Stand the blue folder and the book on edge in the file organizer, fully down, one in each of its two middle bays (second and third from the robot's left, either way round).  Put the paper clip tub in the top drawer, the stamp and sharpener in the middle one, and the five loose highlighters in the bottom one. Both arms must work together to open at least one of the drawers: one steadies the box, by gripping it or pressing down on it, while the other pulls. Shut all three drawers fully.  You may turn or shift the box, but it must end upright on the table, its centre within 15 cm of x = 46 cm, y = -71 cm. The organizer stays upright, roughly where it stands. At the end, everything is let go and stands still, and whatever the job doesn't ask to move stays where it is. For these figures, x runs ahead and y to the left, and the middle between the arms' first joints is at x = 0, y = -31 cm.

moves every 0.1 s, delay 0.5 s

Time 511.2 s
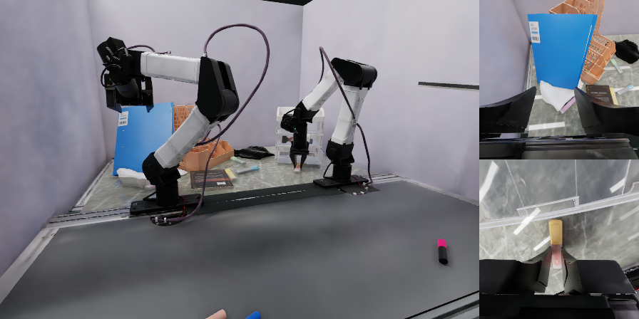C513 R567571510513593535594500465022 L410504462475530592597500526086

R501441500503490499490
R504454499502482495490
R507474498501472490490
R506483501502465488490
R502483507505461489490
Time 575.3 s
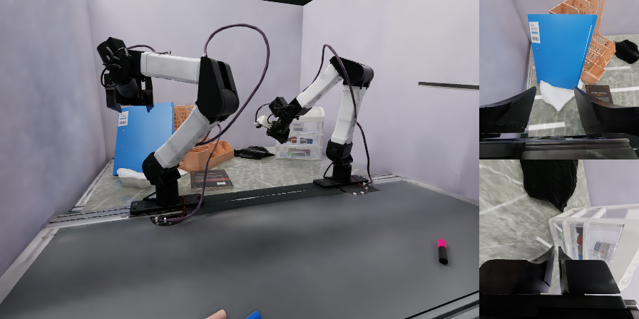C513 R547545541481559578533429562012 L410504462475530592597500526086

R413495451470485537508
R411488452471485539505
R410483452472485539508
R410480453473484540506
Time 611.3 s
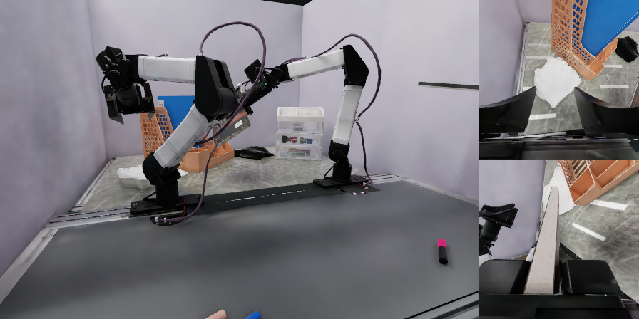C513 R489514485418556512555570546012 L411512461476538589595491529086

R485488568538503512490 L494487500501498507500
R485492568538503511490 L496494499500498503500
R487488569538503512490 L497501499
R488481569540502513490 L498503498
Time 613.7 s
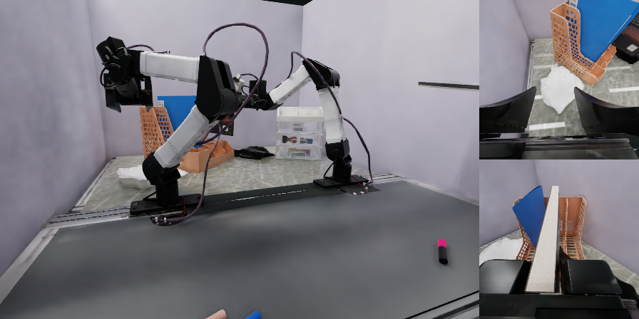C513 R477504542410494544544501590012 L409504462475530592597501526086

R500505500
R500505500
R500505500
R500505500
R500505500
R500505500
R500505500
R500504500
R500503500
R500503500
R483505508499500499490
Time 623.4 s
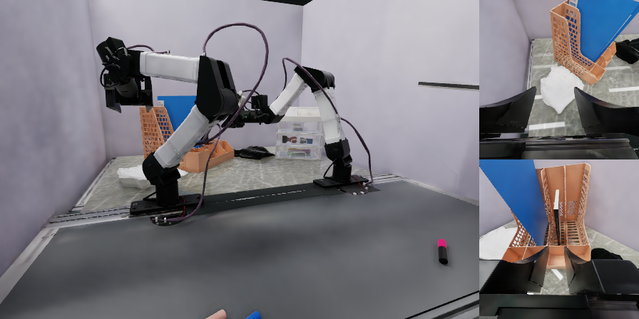C513 R481525544410503543544508590036 L409504462475530592597500526086

hold
hold
hold
hold
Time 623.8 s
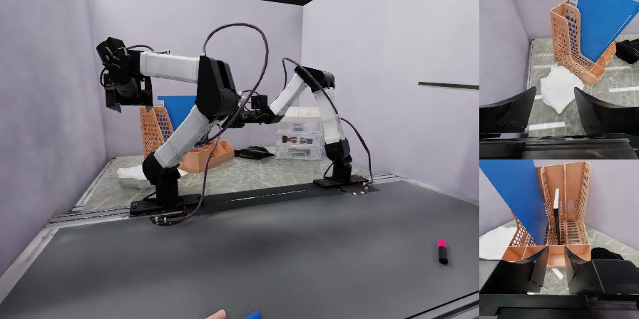C513 R481525544410504543544508590036 L409504462475530592597500526086

hold
hold
hold
hold
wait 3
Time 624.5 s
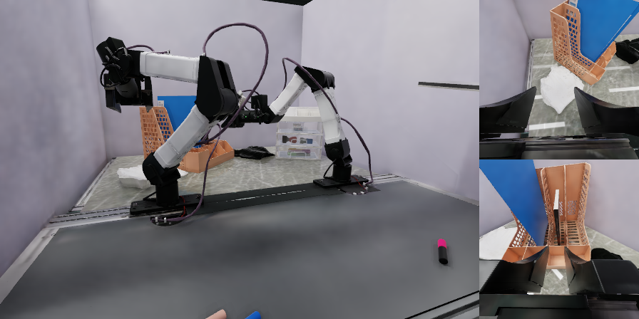C513 R481525544410503543544508590036 L409504462475530592597500526086

done
